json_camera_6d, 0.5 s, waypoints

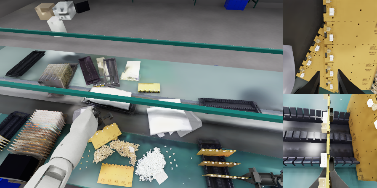R 540 468 775, -77 30 56, 8 -83 55, 2. L -286 236 977, -2 58 82, 55 69 -47, 26. Base. Camera 965, 0 -66 -76
{"right": {"position": [0.540, 0.468, 0.775], "rotation": [-0.633, -0.470, -0.615, 0.078, -0.829, 0.554], "gripper": 0.002}, "left": {"position": [-0.286, 0.236, 0.977], "rotation": [0.834, -0.442, 0.329, 0.551, 0.687, -0.474], "gripper": 0.026}, "base": [0.000, 0.000, 0.000]}

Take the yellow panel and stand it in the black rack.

{"right": {"position": [0.538, 0.469, 0.779], "rotation": [-0.641, -0.472, -0.605, 0.049, -0.812, 0.582], "gripper": 0.000}, "left": {"position": [-0.286, 0.236, 0.977], "rotation": [0.834, -0.442, 0.329, 0.551, 0.687, -0.473], "gripper": 0.027}, "base": [0.000, 0.000, 0.000]}
